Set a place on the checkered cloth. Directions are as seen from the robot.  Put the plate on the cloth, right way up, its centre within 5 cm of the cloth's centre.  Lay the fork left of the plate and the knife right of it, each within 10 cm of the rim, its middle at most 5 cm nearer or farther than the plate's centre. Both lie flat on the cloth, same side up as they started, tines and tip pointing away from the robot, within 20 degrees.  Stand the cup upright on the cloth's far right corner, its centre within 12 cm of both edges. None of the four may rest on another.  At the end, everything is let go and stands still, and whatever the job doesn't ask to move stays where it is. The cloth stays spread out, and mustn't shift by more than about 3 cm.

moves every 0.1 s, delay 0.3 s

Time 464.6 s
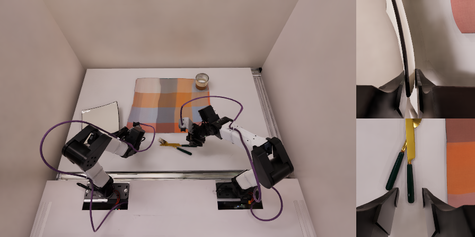C560 R511724349431572503504500600035 L407732362435537567534592482006

L494466495501497515495
L494471496502496513495
L495471497504496512495
L495471498505496511495
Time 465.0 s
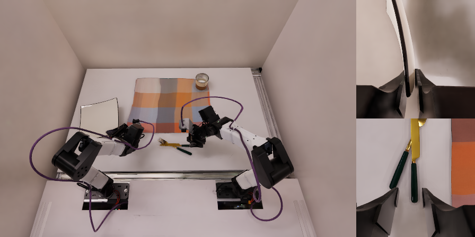C560 R512724348430572501503502600035 L408725363436536568531593480006

L496470499506496511495
L495472498506495510495
L494475497506494510495
L492480495506493509495
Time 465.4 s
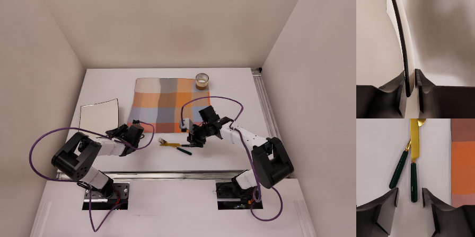C560 R512724348430572501503502600035 L407725362436536568528593477006

L490485493504493509495
L490489493504494507495
L492491494503495506495
L495494496503496504495
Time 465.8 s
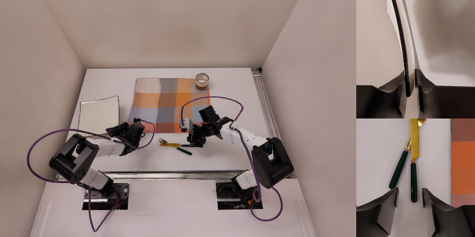C560 R512724348430572501503502600035 L408721363435533569525594479006

L496496497502497502495
L498499498
hold
L500502500
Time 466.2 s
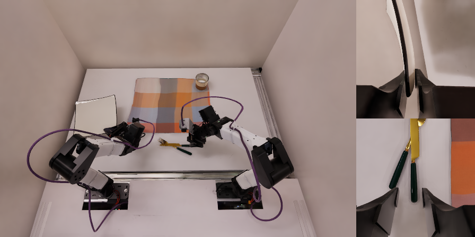C560 R512724348430572501503502600035 L407718362431527567521596482006

L500503500
L500503500
R496509502 L502500501500502499495
R492518503500498500500 L503498502500504499495
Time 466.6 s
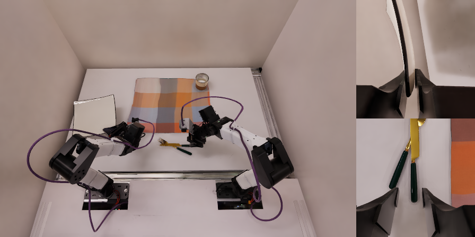C560 R512724348430572501503502600035 L406717362430526566520597483006

R492527503 L507496505500508499495
R492530502 L511494507499512499495
R493524501502497501500 L519495512498518500495
R492518503503497501500 L527497517498524499495
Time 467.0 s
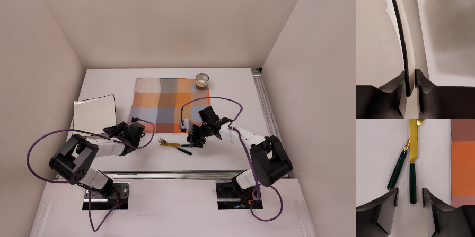C560 R511727349431572501503502600035 L406717362430526567520597484006

R492512503503498502500 L537500524497531498495
R493511502503498501500 L545502530497536497495
R494510500502498501500 L552502536498540496495
R494510500 L557501539499542495495
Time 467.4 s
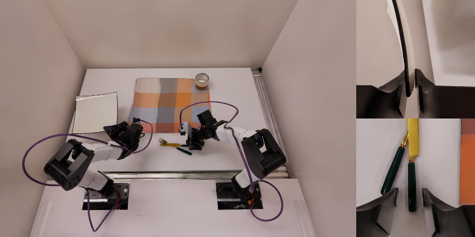C560 R511736349431573499503504600035 L409713363436523573516597484006

R495509499 L561500540500545494495
R498508496 L565500540500546494495
R500508494499498498464 L568500540501548494495
R501508492498498498464 L570499540502548494495
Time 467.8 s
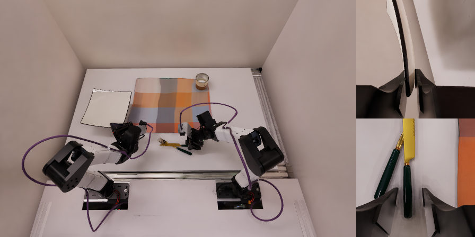C560 R510738350430571501503501600035 L417714369456526586510597476006

R501508492498499497476 L571496539503549493495
R501508492497499497487 L572491539505549492495
R502508491497499497487 L575484539507550490495
R502508492497499497487 L580476541509551488495
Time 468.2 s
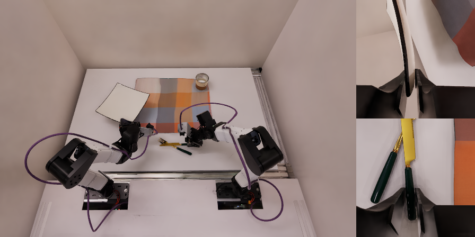C560 R509738351429570502502499600014 L429717376483532593502595468006

R502499492497499497490 L585468542512552486495
R502490492497499497490 L587461542514553484495
R502474492497499497490 L587460538515554484495
R502457493498499498490 L586459535515554484495
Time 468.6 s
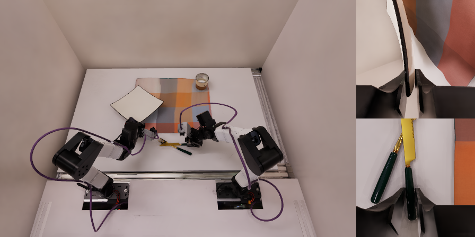C560 R509738351429570502502499600014 L438725382509543590491590458006

R500449498 L583460530516554484495
R497444505503500501490 L580462525516554485495
R496458506503500501490 L571472516515550486495
R498473503 L563482508515546487495
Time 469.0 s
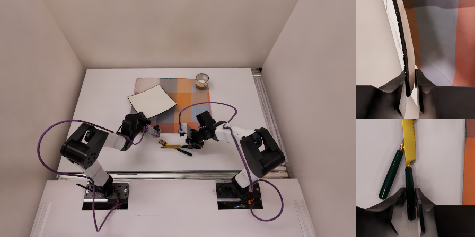C560 R510735348431573497501505600014 L451727392537546581485589457006

R498483502 L553491500513539489495
R497484504503500501490 L547495496512534489495
R495482507505500502490 L542499490509530490495
R495482508505500502490 L539503486506528490495
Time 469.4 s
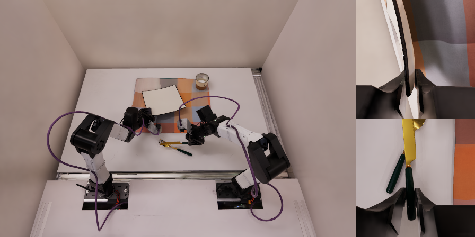C560 R510727348432573497501505600014 L460731400557544569478590462006

R495482509505500503490 L537505484504526490495
R496485508505500503490 L535507482502525490495
R498493504503500501490 L534505480500524490495
L533503479499524490495
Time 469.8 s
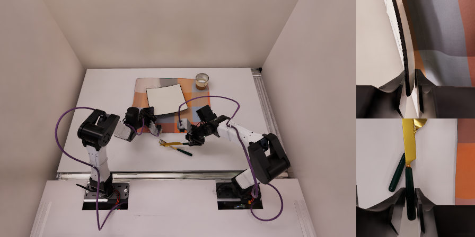C560 R510725348432573497501505600014 L463733403562539568474592470006

L532502478498523490495
L532501478497523490495
L532501478497523490495
L532501478497523490495
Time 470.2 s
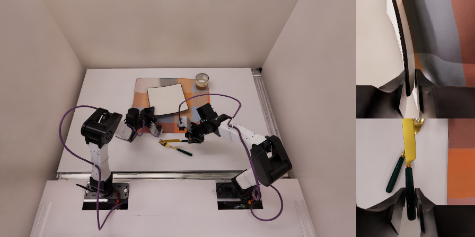C560 R509722349431572500501501600014 L464734404563537569474593474006

L532501478497523490495
L532500477497523491495
L530499477496522492495
L529498478496520492495
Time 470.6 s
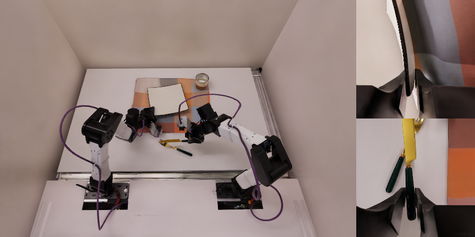C560 R509722349431572500501501600014 L464735404563536568475593474006

L527499479496519493495
L524499481497517494495
L521499483497514495495
L518499486498512496495
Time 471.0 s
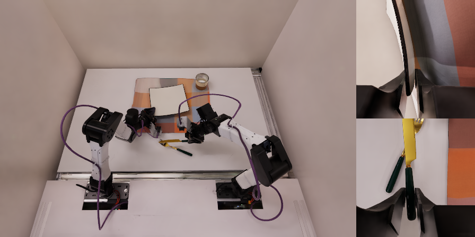C560 R509722349431572500501501600014 L465735403568535565476594475006

L515499488498510496495
L512499490498508497495
L510499491499507497495
L507499494499505498495
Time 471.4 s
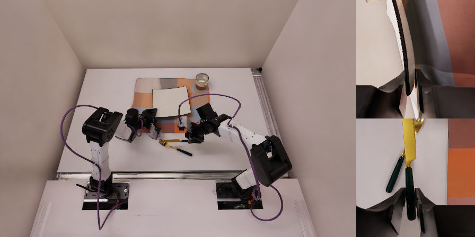C560 R509722349431572500501501600014 L468735401573534560477594476006

L504499496
L502500498
hold
hold
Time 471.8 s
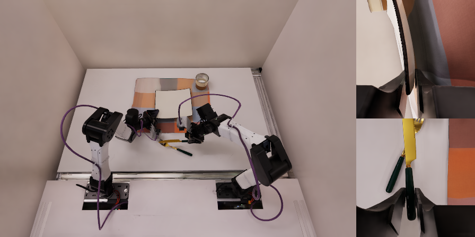C560 R509722349431572499501502600014 L471735398578532554478594476006

hold
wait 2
R501500504500504501490 L498500501501499501518
R503500508499508501490 L498500501501499501518
R506500516499515502490 L498500501500498501517
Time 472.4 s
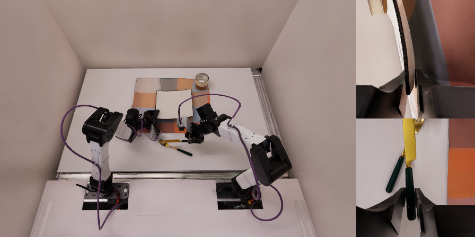C560 R509722349431572499501502600014 L471735398578532553478594476006

R510501523498522502490 L495501503500497501500
R515502531498531502490 L494501504500497501500
R519503536498537503490 L494501504500497501500
R520502540499541503490 L486499497500497501500
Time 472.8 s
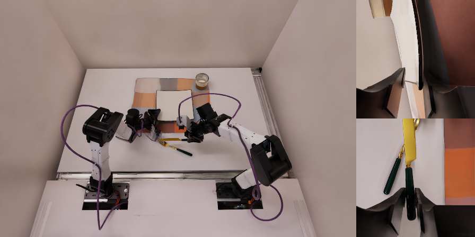C560 R509722351430572503505501600014 L472734397580532552478595476023

R520497549502545504490 L478497490
R524495561505550502490 L470494480
R523495556504549504490 L465488476
R523499550502548505490 L463484478500498500500
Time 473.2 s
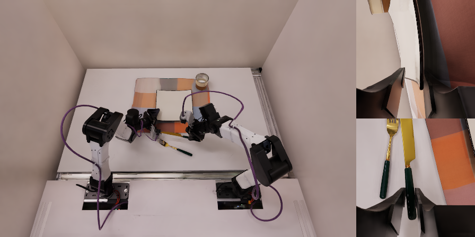C560 R512724357432571517531506595014 L471735397578532554478594475024

R524502547501547505490 L467481478498497499500
R526505547501548504490 L476478481492493497500
R527503547502548504490 L481478484486488495500
R526499550504548504490 L484481488479483493500
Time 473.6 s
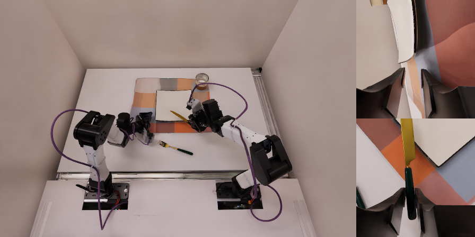C560 R517722373445569547567502574014 L460732391577532556479594474024

R524493553506548505490 L483488490474477492500
R521494552507545504490 L479498489469473490500
R521499546507542502490 L477503488466471489500
R518510533504533500490 L470505488465467487537
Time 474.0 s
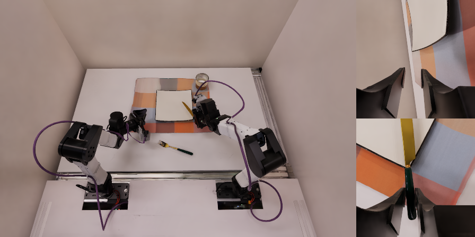C560 R524727382468571563591504542014 L455719388573528562488595471024

R516517522501525498490 L464503489465464485537
R512516513500517498490 L459503488466462483527
R509512509501511499490 L455505485467460482500
R507507507501508499490 L452506483468458480500
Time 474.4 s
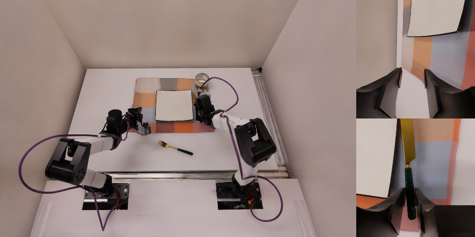C560 R528731392491571570599502510014 L451713386562535570508586450046

R505505506502506499490 L449506482469457479500
R505502507502506499490 L447504482471456478500
R505499507503505499490 L448502481473456477500
R505499506503505499490 L450501480475456476500
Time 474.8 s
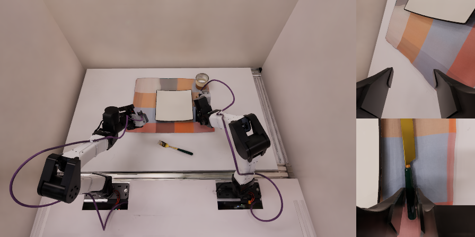C560 R530737393498574567600500503014 L442710383545544578541567438060

R505499505503505500490 L452500479477456476500
R505499505503505500490 L453498478479456476500
R505499505502505500490 L454497477481456476500
R504499504502504499490 L457497477483458477500
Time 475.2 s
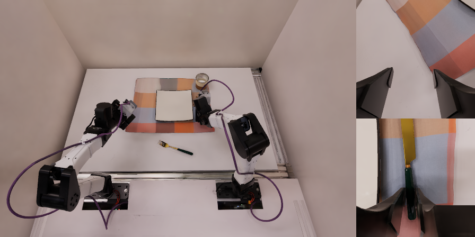C560 R530737393499574568600500502014 L428708381525553581576542449060

R504499502501503499490 L460496478485460478500
R503499502 L468498480488467482500
R502499501 L475499482490473486500
L484501486492482491500
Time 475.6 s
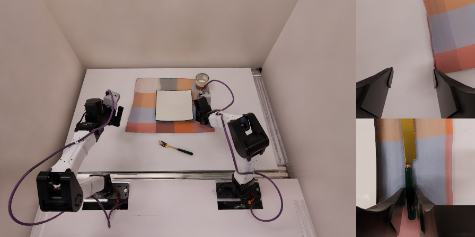C560 R531737394501573569600500499014 L416705377508561579596516479060

L489501489494488495500
L491500492496492498500
L491499493496494500500
L491499494497495501500
